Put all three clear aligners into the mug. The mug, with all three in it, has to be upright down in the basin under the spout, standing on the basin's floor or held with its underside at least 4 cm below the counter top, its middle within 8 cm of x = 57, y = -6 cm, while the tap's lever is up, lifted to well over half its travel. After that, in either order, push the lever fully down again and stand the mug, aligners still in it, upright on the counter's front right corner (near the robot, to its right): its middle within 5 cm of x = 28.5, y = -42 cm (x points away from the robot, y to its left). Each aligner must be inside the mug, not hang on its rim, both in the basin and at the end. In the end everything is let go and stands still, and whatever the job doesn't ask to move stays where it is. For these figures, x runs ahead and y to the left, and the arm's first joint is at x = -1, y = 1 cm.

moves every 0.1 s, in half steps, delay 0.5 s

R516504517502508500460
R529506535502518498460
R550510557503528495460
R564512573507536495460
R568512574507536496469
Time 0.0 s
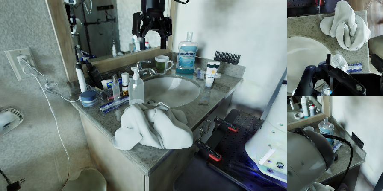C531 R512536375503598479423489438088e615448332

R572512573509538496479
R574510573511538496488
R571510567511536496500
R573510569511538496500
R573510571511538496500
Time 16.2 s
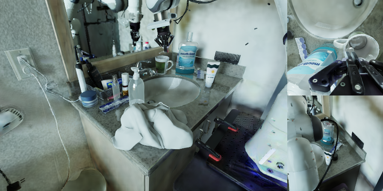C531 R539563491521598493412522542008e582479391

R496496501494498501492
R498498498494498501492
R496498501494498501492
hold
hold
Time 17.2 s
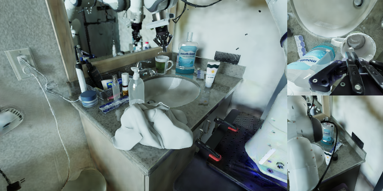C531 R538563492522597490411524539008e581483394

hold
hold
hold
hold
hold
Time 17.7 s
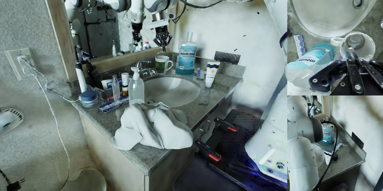C531 R537563493521597490411523539008e581484394

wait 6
R502516491
R503534485502500500492
R502554487
R500564492
R499554494
R499546496
R496538501
R496534503
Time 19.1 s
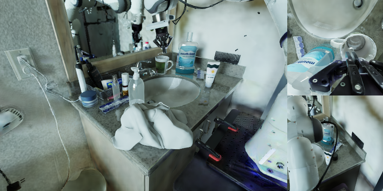C531 R538567492521597489411523539008e581484394

R495530505
R495528505
R495526507
R493526507
R494528509
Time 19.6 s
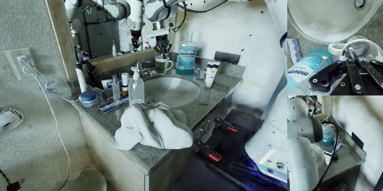C531 R538575490521597489410523538008e581484394

R494526509
R494522509
R494516509
R496512509504502499514
R494510509504502501510
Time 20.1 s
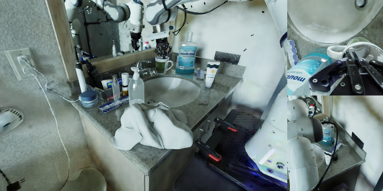C531 R538579490521597489410523538008e581484394

R496510509504502499509
R497510507
R497508505
R497504505
R497500505
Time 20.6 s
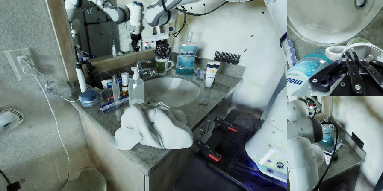C531 R538580490520597490410523538017e581484395

R496496503
R498496502
R498496502
R501496504
R501496504
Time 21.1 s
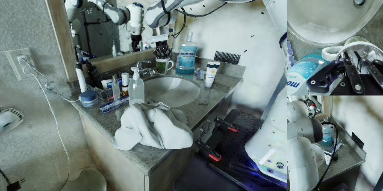C531 R538582490520597490411523539018e580485395

R501496504
hold
hold
hold
hold
hold
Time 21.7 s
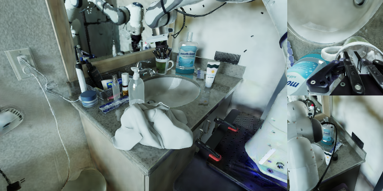C531 R537582491520597491411522539018e580485395

R502476500
R502450500
R504416497
R503392495
R521396473502508502510
R537410452507514503510
R545436442507518503507
R562462422509528506500
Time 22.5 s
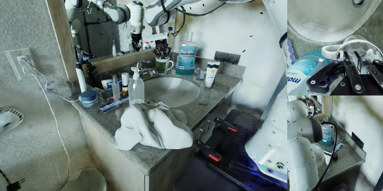C531 R537578492521597491411522540018e580484394

R570478412514534507500
R563490418512530508500
R570496412510532510500
R576500413511532512500
R577504415511532514500
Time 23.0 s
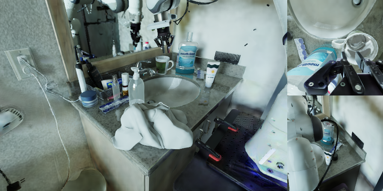C531 R541562489519598493414520548028e584476388

R583506414511532514500
R587506413511532516500
R589508413509530516500
R569506425507524515500
R569508429507524515500
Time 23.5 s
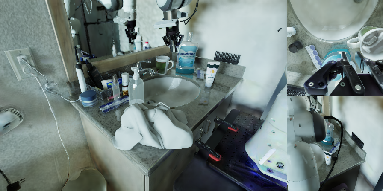C531 R553561481516599498425514565028e592464377

R570510433509526515500
R578514433511528516500
R562510441509522515500
R567512446511526514500
R572512451511530516500
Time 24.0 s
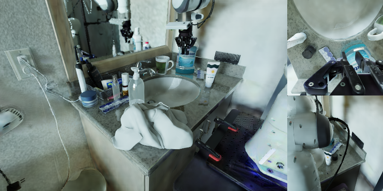C531 R568562473512599501437507577028e601456366

R569514458513532514500
R577520468513536516500
R582524480514540518500
R564520485511534516500
R559524500512534518500
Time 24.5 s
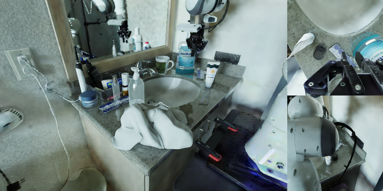C531 R581564468508600505449500586028e607452359

R555526518512536520500
R543524520510532518500
R544532536510532518500
R541538551507534517500
R540542565507534517500
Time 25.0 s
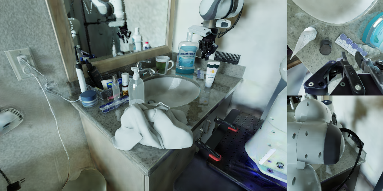C531 R596568468503599511469491595028e612451356

R542546577507534517500
R542550585509534515500
R542550585509532515500
R535556575506524511500
R527556562504514507500
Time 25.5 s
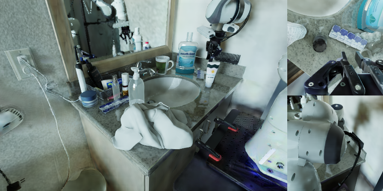C531 R605572474496599516491483598028e612452360

R518552551503508505500
R509538537503504504500
R504532528
R502528520
R501526516505500505500
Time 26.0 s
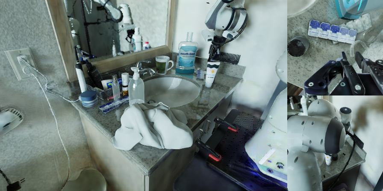C531 R612580487492598521510480597028e609457372

R501524514505500505500
R502524512
R502522510
R500522510
R500520510
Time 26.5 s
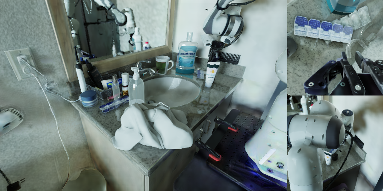C531 R614587492493598521512480597028e607461379

R500514508
R499508506
R499504504
hold
hold
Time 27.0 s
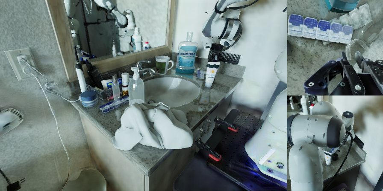C531 R614590493493597521513480597028e607463382

hold
hold
hold
R499502496
R499502496
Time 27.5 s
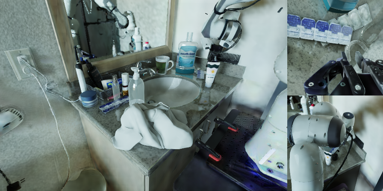C531 R614591494491597523513479597028e607464383

R501500496
R501500496
R501500496
R501500496
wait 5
R500506500498496500500
R500514500498492500500
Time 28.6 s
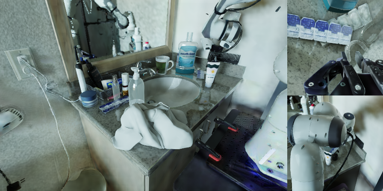C531 R614592494491597523513478597028e608464384

R500522500498492500500
R498528502
R497528505
R498526509
R498524511
R498522513
R498522513
R498522513
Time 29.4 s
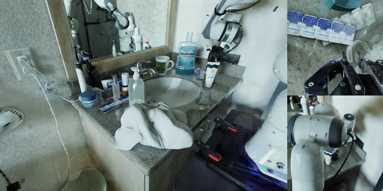C531 R614594493490597522509479597028e608465384

R499518515500500500489
R499512515500500500489
R498510513500500500492
R498514509
R498514509
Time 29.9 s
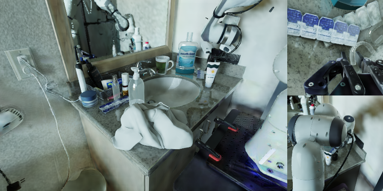C531 R614597493490597522509479597028e607466386

R498514509
R498512509
R500512508
R499512506
R499512504
R500512502498500500484
R500512500498500500484
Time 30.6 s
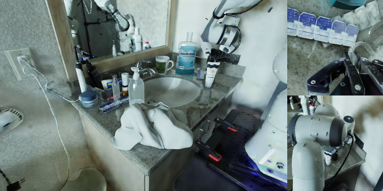C531 R614597494490597523509478597016e607466386

R500514500498500500487
R499516496
R501516494
R501516494
R501516494
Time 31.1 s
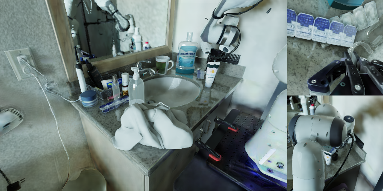C531 R614597495490597523509477597004e607467387

R501516494
R501516494
R501516494
R501516494
R501498494
R499480494
R501448484
R503416473
R505390462
R505372452
R502400451
R500434451
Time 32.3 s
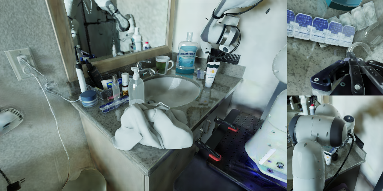C531 R614597496490597524509477597000e608466385

R500466457494502499500
R501486463493502497500
R502490471493502497500
R503488475495502497500
R502486479
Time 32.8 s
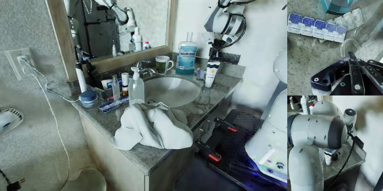C531 R614581494489596524508476597000e609461379

R501484484
R500488490
R501494496
hold
R500504502
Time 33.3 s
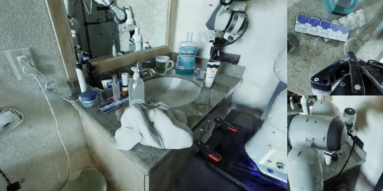C531 R614581491490597522509479597000e609459376

R501506504
R499504504
R499504506
R499504506
R499504506
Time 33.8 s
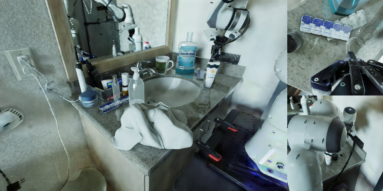C531 R614579489490597522509479597000e610458373

R501504506
R501504506
R501502506
R501502506
R499500506
R500500508
R500500508
R499498506
R501500506
R501500504
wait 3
